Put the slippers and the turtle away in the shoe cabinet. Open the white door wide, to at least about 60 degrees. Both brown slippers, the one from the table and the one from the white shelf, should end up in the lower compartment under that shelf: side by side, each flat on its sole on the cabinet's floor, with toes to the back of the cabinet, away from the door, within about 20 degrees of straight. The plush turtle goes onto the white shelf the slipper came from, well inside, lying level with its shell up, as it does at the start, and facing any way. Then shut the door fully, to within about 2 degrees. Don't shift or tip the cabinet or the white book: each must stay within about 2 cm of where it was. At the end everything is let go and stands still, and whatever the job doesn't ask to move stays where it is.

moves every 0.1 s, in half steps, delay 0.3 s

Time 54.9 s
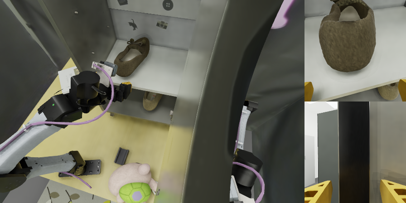C560 R513600250410458489489498599049 L468629352540538583590500457092

hold
L502510516
L505522533500498500500
L512524547
L518516560502496496500
L528510563
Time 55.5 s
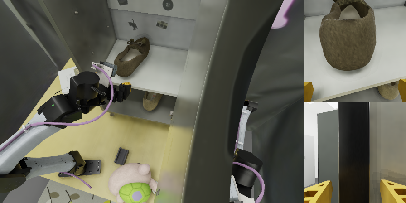C560 R513600250410458489489498599049 L468631353539539583590501457092

L529506559
L525500551
L519490538505500494500
L517484534507500495500
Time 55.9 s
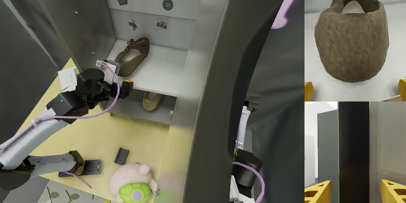C560 R513600250410458489489498599049 L470635360537541583591501459092

L515478534507500495500
L515478536507500495500
L515474536507500495500
L517472536509500493500
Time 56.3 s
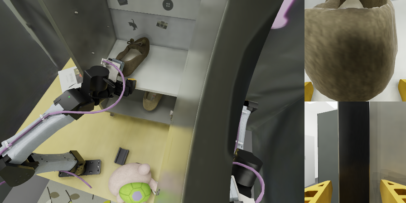C560 R513600250410458489489498599049 L472638364537542583591501458092

L515472536509500493500
L513474531507500493500
L512472527507500493500
L510472523507500495500
